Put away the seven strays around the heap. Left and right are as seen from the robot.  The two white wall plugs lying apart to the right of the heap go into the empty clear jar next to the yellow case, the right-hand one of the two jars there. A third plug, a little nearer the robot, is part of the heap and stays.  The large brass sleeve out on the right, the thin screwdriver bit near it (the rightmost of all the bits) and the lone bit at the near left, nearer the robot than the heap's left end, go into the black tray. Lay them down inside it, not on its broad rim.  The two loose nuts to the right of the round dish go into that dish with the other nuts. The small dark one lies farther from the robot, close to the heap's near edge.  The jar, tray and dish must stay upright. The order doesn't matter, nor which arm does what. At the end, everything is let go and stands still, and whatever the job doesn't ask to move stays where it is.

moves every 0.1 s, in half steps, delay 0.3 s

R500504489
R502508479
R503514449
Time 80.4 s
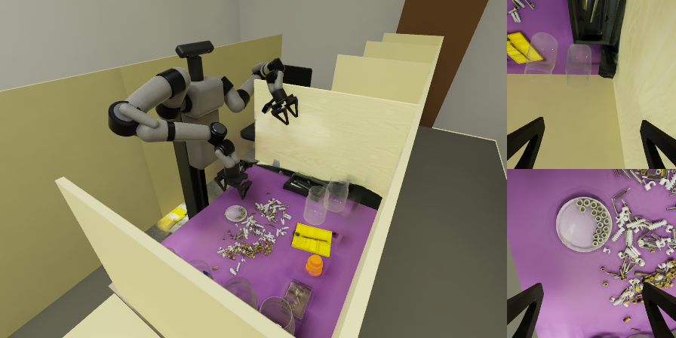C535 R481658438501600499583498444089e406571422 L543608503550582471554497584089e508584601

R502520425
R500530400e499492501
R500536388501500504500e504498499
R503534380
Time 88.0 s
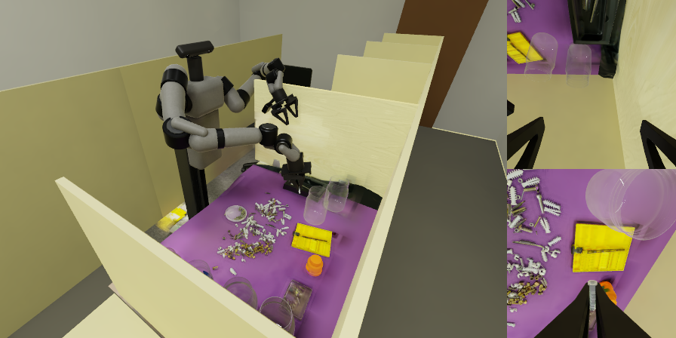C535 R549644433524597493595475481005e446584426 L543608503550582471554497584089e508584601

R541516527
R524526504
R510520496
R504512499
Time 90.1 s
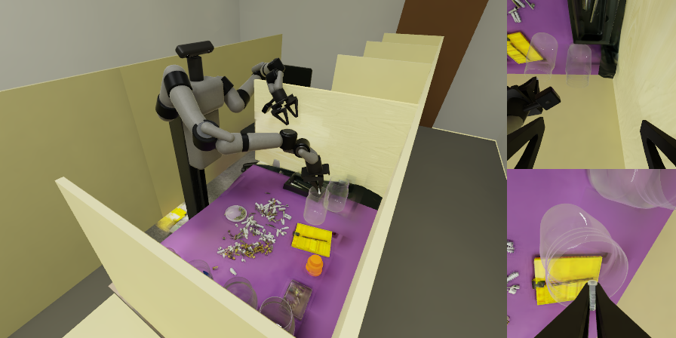C535 R566656438529595490594470483005e462592436 L543608503550582471554497584089e508584601

R508522500
R506510500501500501514
R503502503501500501511
R501498501501500499509
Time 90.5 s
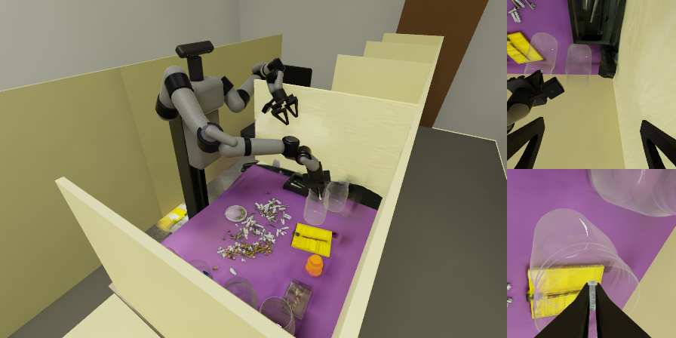C535 R568662438529595491594470483005e464595438 L543608503550582471554497584089e508584601

hold
hold
hold
hold
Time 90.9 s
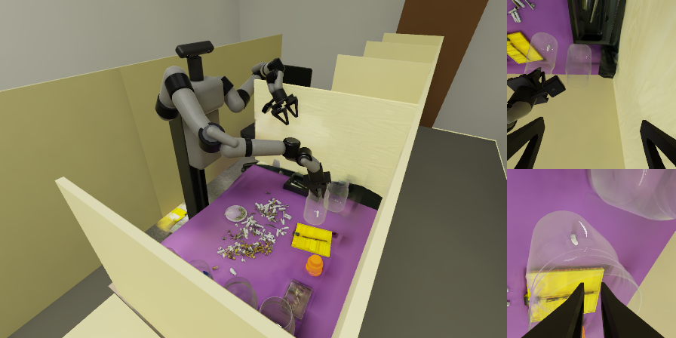C535 R568662438529595491594470484015e465595439 L543608503550582471554497584089e508584601

hold
hold
hold
hold
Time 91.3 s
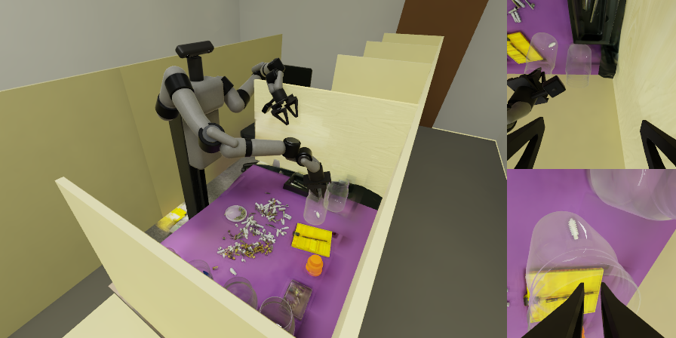C535 R568662438529595491594470483015e465596439 L543608503550582471554497584089e508584601

R496486501
R491472503
R482448501
R473430496
R462430484497498503500
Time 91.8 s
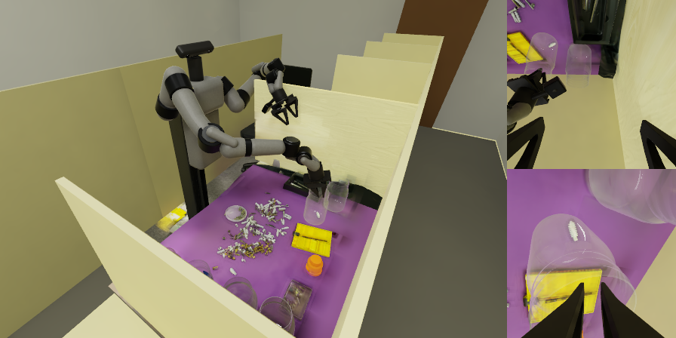C535 R568660440531595493594469484015e463594437 L543608503550582471554497584089e508584601

R449446474497494506500
R421482443497488511500
R403506418496480513500
R386534401496476516512
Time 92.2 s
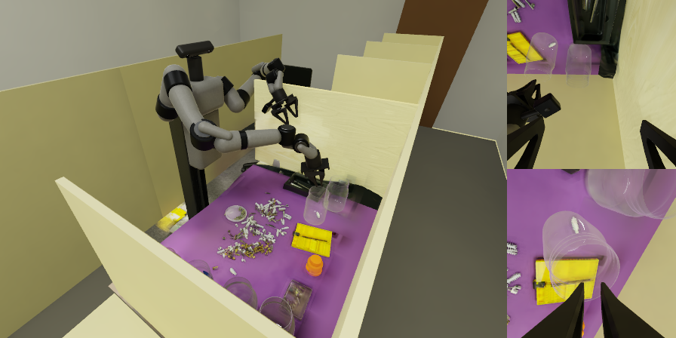C535 R563646439531595493594469486015e456588431 L543608503550582471554497584089e508584601

R382546397498476516512
R382558403498476516507
R389562410498476513500
R391564411498476513500
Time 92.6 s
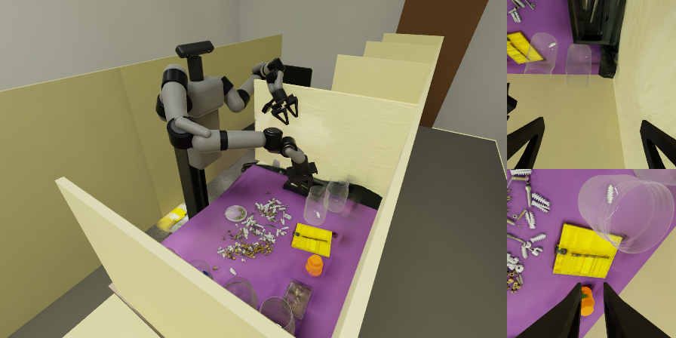C535 R543649423523597496597477504025e442583424 L543608503550582471554497584089e508584601

R388568406498478513500
R391564403497478514500
R392564407497476514500
R392556413498476513500
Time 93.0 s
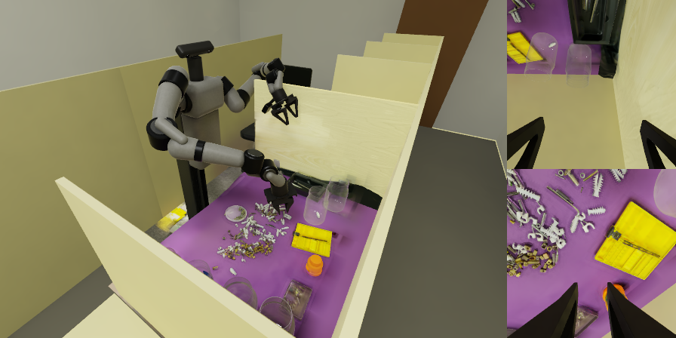C535 R522661408516599500596485524026e431583420 L543608503550582471554497584089e508584601

R388550411498476513500
R391532411498476513500
R395518416498478513500
R423518441500484508500
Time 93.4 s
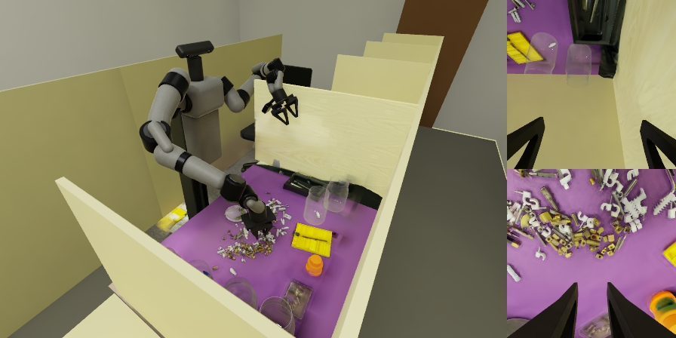C535 R501672390508600500591493542026e427585419 L543608503550582471554497584089e508584601

R445526461500488506500
R477540491503492503500
R496544504
R500528506
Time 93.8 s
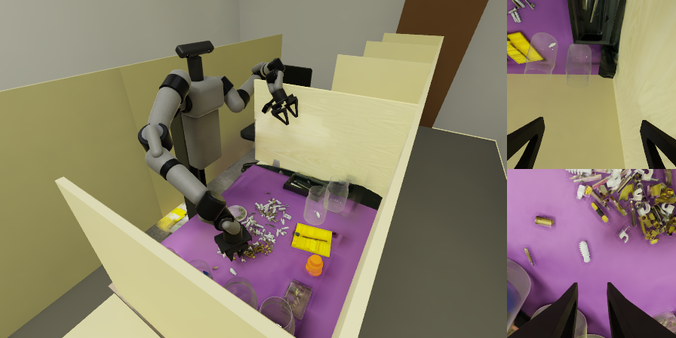C535 R483674375501600498585500552026e427588419 L543608503550582471554497584089e508584601

R499512504
hold
hold
hold
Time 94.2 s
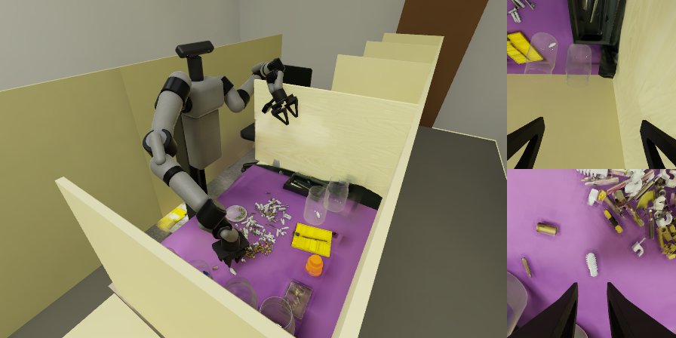C535 R483681376501600500584499554026e428592419 L543608503550582471554497584089e508584601

hold
hold
hold
R500512500500498500500
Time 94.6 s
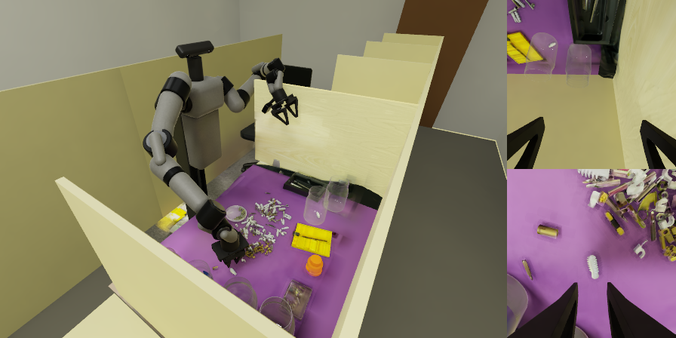C535 R483681376500600500585500553026e429592419 L543608503550582471554497584089e508584601

R500522500500494500500
R504534501500492500500
R500550508501490501500
R500546508
R500536508
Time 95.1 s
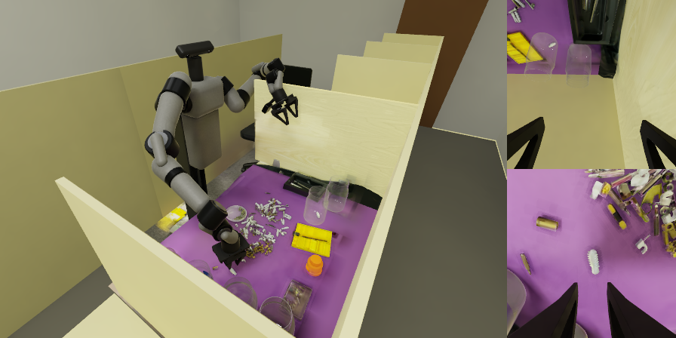C535 R483683374501600498583500556026e430595420 L543608503550582471554497584089e508584601

R501522504
R503516503
R500510503500500500474
R500504503500500500474
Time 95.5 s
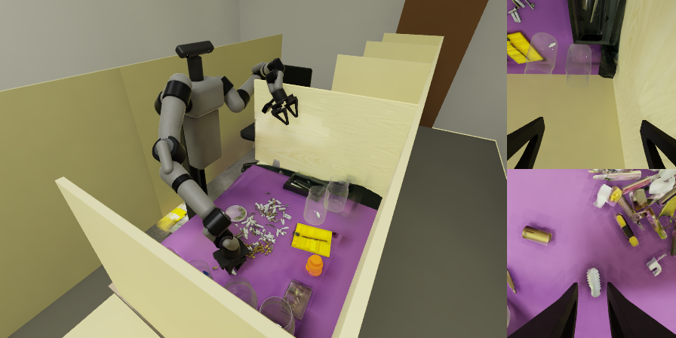C535 R483690375501600499581500559026e434599421 L543608503550582471554497584089e508584601

R497502500500500500487
R499502501500500500494
R497502500499500501494
R500502500500500500494
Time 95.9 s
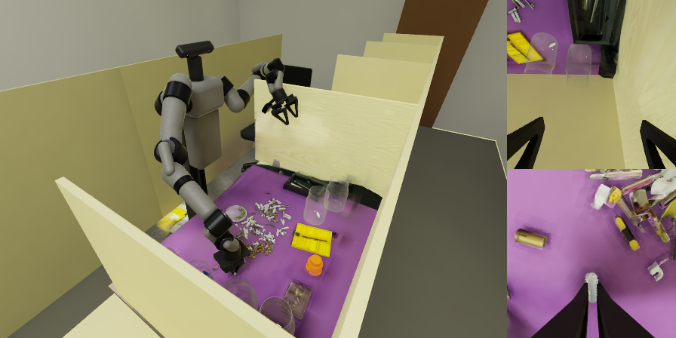C535 R484691375501600499581500559007e434600422 L543608503550582471554497584089e508584601

R499492501
R497480500
R499454499
R496434493
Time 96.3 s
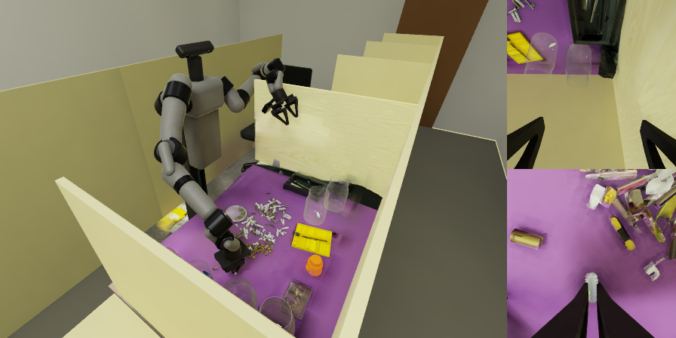C535 R484691376502600500581499559007e433599421 L543608503550582471554497584089e508584601

R500434483
R499450482
R497478494
R497494500e503486500
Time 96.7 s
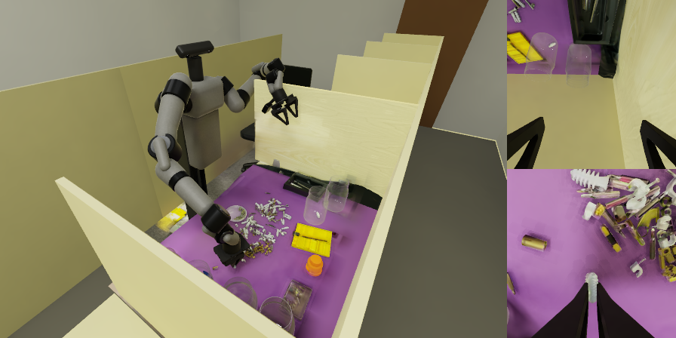C535 R484682377502600501581498559007e430595420 L543608503550582471554497584089e508584601

hold
R500498497
R506492494
R503492494
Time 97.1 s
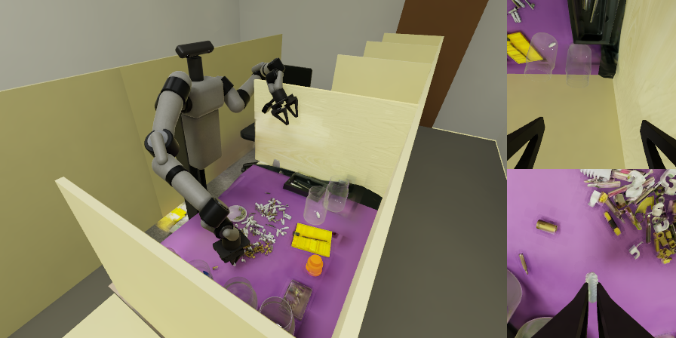C535 R482681377500600501581500559007e430592419 L543608503550582471554497584089e508584601

R501496496
R503498497
hold
hold
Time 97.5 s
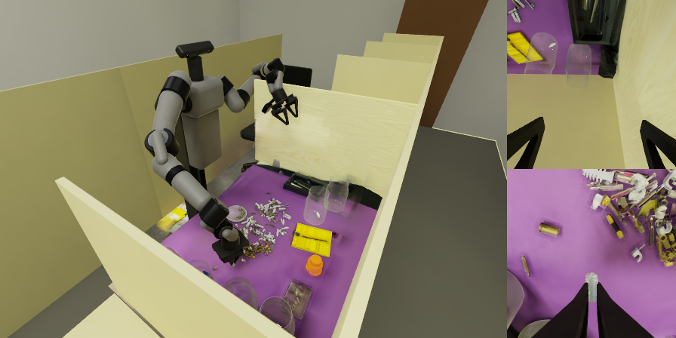C535 R483680376500600500581500559007e430591419 L543608503550582471554497584089e508584601

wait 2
R506490506500504500494
R514482511499504499494
R531460526497508497494
R545444537500512494494
R569432553499514493494
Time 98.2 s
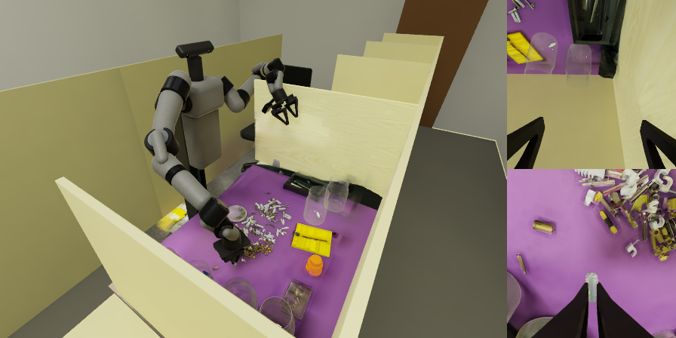C535 R485678377502600501582498557007e429589419 L543608503550582471554497584089e508584601

R581432560497518491494
R590440574499518490494
R590446577500518492494
R590450580500516492494
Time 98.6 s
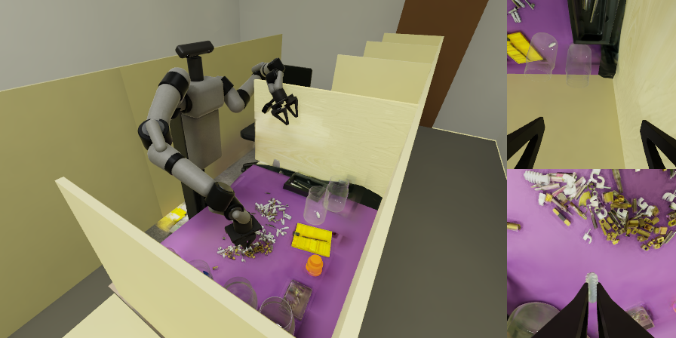C535 R499666387508600499588494546007e427582419 L543608503550582471554497584089e508584601

R591450579499516493494
R597452590500516492494
R598454594501514493494
R597462593501514493494
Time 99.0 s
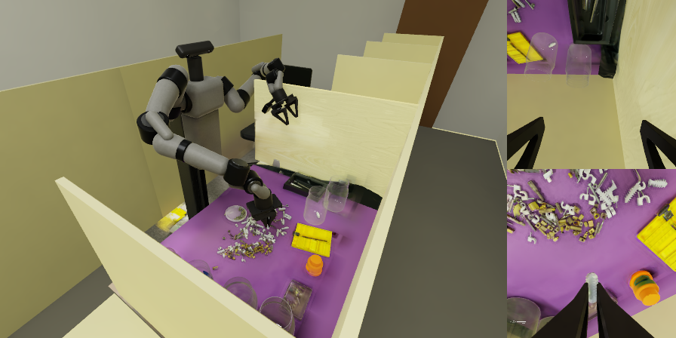C535 R517655400515599496594487532007e429577420 L543608503550582471554497584089e508584601

R597466593500516492494
R599476601502516490494
R599486604502516490494
R594496598501514493494
